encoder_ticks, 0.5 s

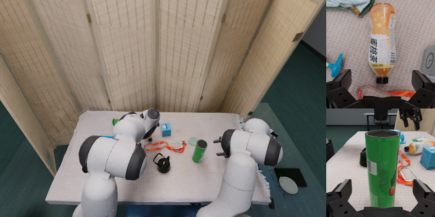R joints -11 39 -30 -109 61 70 155, 457 -354 156, -1 97 -26, 100 1 0, 85. L joints -36 18 21 -126 20 158 -102, 607 104 154, 34 14 -93, 38 -92 0, 85. Camera -96 21 1134, 68 -2 -73, -1 -100 2
1919,2496,1703,806,2739,2847,3810,85,1634,2256,2288,619,2279,3851,885,85

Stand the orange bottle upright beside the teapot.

1920,2497,1702,807,2740,2847,3809,85,1670,2333,2270,661,2257,3891,905,85
